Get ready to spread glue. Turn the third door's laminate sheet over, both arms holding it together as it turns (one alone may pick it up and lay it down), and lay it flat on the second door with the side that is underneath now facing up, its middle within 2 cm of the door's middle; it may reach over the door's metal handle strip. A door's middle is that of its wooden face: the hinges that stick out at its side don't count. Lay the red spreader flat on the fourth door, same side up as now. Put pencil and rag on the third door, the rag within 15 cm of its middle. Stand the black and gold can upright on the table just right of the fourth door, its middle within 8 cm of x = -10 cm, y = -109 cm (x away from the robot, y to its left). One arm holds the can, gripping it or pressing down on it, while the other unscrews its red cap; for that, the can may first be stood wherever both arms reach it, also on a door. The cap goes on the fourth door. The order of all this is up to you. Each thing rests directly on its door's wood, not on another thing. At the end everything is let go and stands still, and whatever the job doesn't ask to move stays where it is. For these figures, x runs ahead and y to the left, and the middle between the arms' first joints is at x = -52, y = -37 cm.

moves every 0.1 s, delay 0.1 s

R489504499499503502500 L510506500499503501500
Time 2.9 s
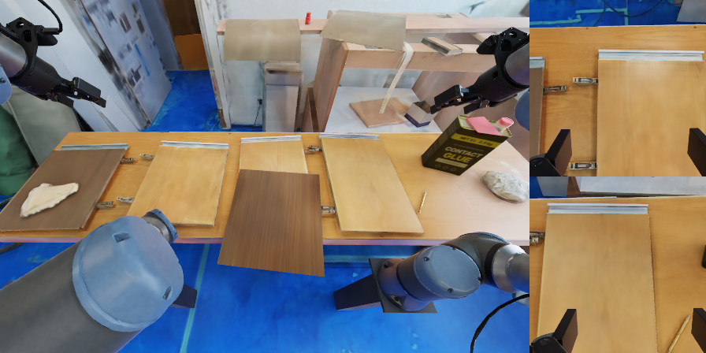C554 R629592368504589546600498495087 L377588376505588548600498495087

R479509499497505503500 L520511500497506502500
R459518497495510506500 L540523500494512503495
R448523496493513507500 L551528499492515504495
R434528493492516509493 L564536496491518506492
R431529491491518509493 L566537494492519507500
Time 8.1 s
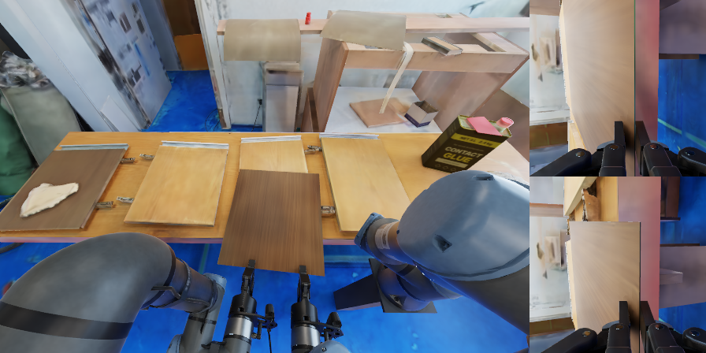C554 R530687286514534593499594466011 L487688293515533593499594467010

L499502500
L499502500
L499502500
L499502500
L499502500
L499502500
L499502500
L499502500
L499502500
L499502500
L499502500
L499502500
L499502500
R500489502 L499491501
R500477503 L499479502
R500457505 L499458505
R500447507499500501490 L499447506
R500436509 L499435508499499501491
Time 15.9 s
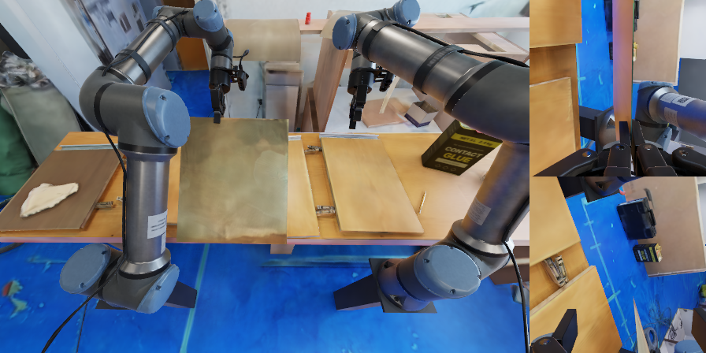C554 R579612376482563425465424445087 L453615393494551414500414449003

R567496520513523486500 L431508541503501501497
R567495520513523486500 L430509539
R567495520513522486500 L427511531
R567495519513522486500 L425512528501501500497
R567496520513522486500 L423512523
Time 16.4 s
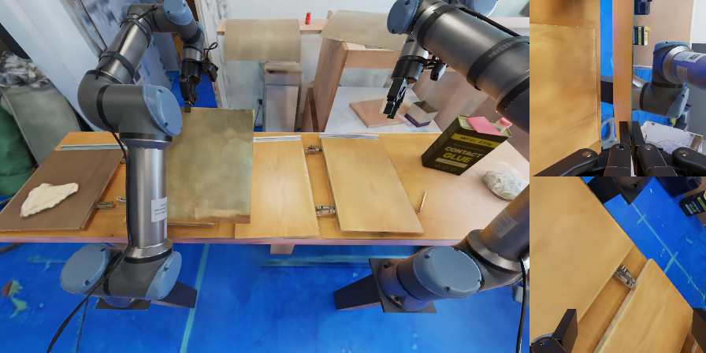C554 R606611384475579444434444450087 L425618409493554416501416446003

R567496520513523486500 L424513522
R568496520513523486500 L433518520
R568495519513523486500 L442523518
R568495520513522486500 L466535518
R568495520513522487500 L484543519
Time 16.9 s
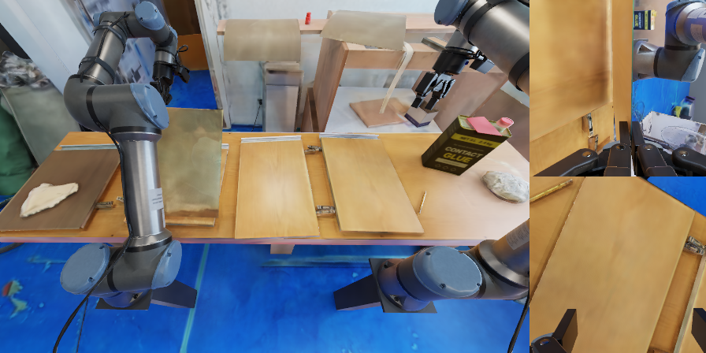C554 R639609393480594473408472472087 L394626419492555417500416445003

R566497518512520488500 L498552522
R565499517511519489500 L499554525501500500497
R563503515509516490500 L498557526
R563505514508515491500 L498557525503500500500
R560509512506512493500 L498557521502500500495
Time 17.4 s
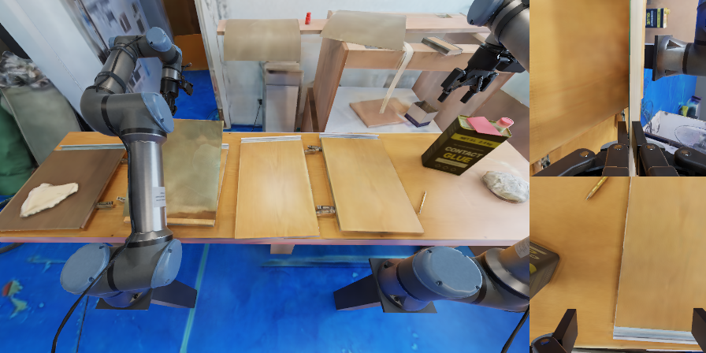C554 R665609400491599491401491494087 L394647428492555417500417444006

R559511512505510494500 L498555518502500500493
R557513511504507495500 L498552514500500500492
R556514510503506496500 L498548512500500500491
R554516508502504497500 L499543510500500500490
R552517507501503498500 L499540509500500500489
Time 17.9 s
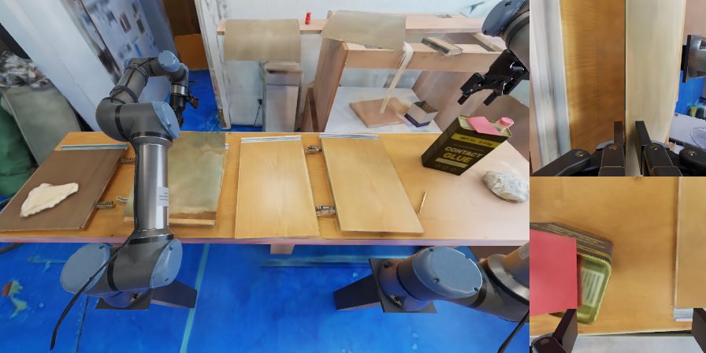C554 R693615405499600499400499508087 L393671435493557418500418443012

R548518506 L499532507
R544517506 L499526506
R534514504 L499515503
R526510503 L499509502
R513504501 L499503499502500500514
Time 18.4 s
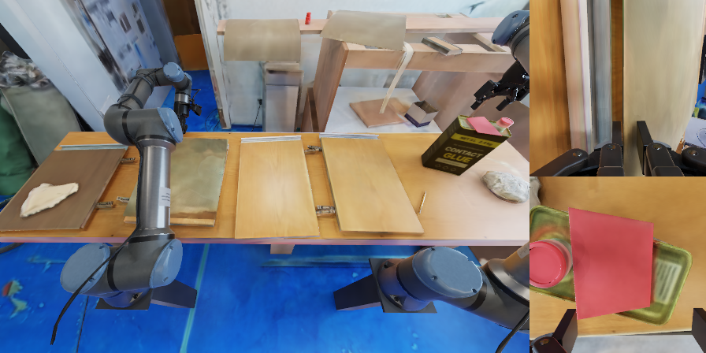C554 R710621406500600499400500509087 L393680437493556418500418443013

R506501500 L499500498503500500511
L499500497508500500514
L499500498513500500509
L499502497520501500500
L499501498523501500500
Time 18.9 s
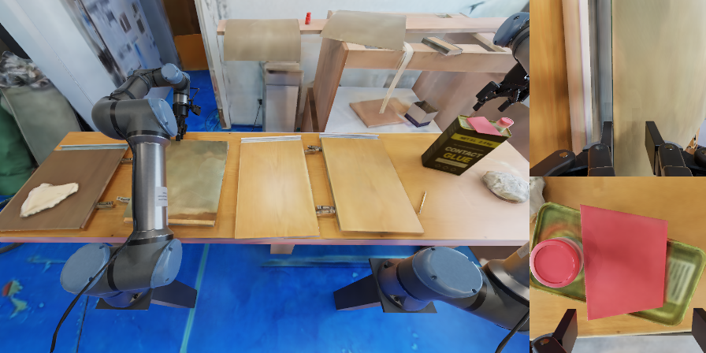C554 R712622407500600499400500509087 L393681436493568427500427432027

L499501498525501499500
L499501499525501499500
L499491501522501499500
L499481504518501500500
L499464504516500500500
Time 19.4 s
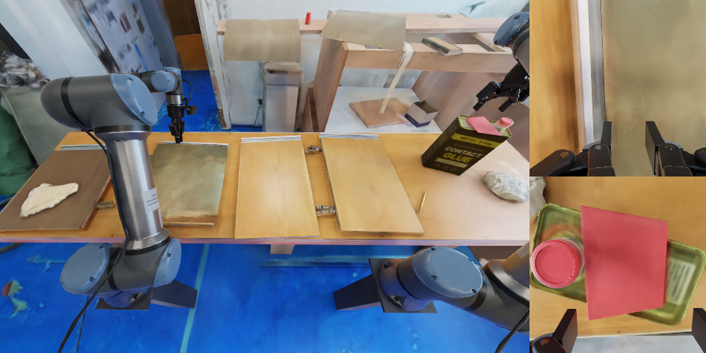C554 R712622407500600499400500509087 L393680435493588453497453412027

L499455500517501500500
L499453496514500499500
L499459493510501500500
L499472494505500500500
L499479495503500500500
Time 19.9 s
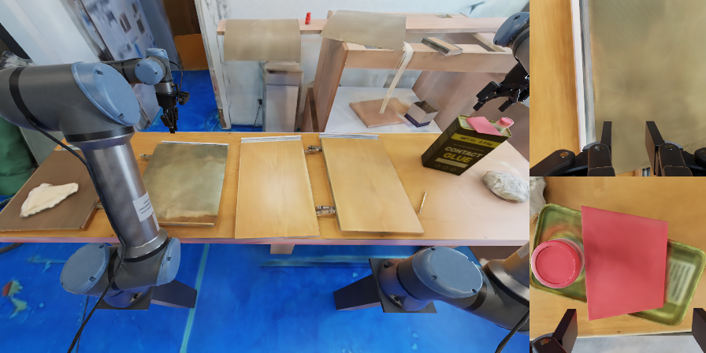C554 R712622407500600499400500509087 L393662434494596472496472404027

L499490499
L499495499
hold
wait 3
R502507498
R504514495
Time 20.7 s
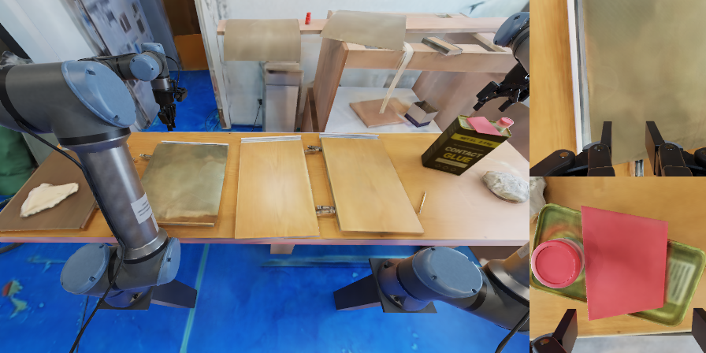C554 R712622406500600499400500509087 L393658433494596473496473404027

R503523495
R501525497
R500522500
R500517501
R500509501
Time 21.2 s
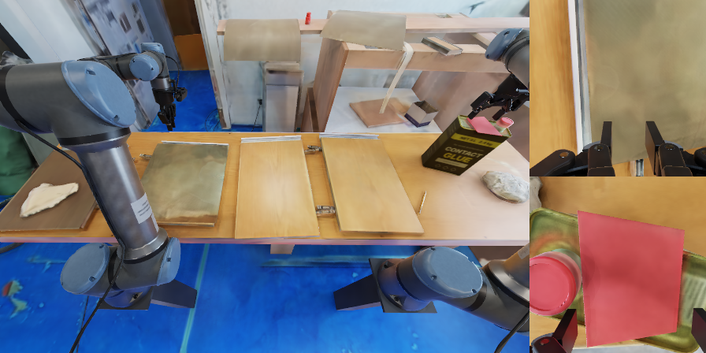C554 R713631405500600500400500509087 L393658433494596474496473404027

R500506500
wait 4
R500502501
R500503501
R500503500
R500503500
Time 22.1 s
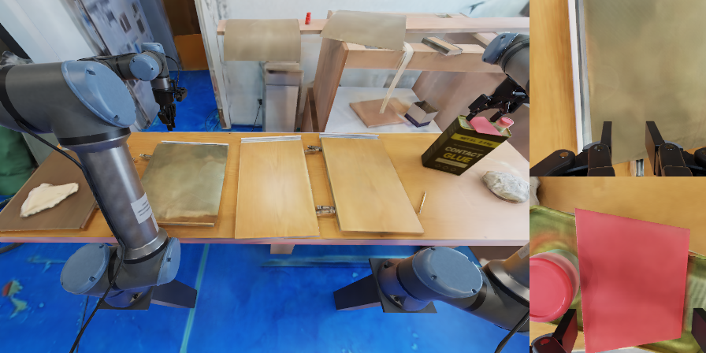C554 R713633405500600499400500509087 L393658433494596474496473404027

R500503500
R500502500
R500503500
R500503500
R500503500
